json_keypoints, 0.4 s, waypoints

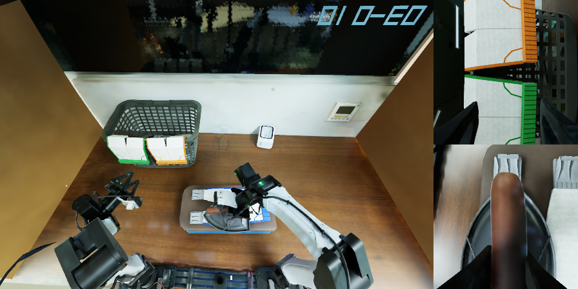R 205 -46 151, -1 53 -85, 100 3 0, 29. L 315 338 200, 89 -46 -3, -4 -1 -100, 58. Camera -63 -19 862, 65 2 -76, 1 -100 -2
{"right": {"points": [206.3, -109.2, 252.4, 180.5, -46.4, 150.5, 229.3, -45.1, 150.6]}, "left": {"points": [209.1, 393.5, 204.1, 314.0, 337.9, 161.4, 317.0, 338.5, 239.6]}}

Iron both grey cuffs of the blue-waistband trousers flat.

{"right": {"points": [207.9, -84.4, 244.2, 195.3, -26.8, 139.2, 215.3, -26.5, 138.8]}, "left": {"points": [209.2, 393.5, 204.1, 314.2, 337.9, 161.5, 317.0, 338.3, 239.5]}}
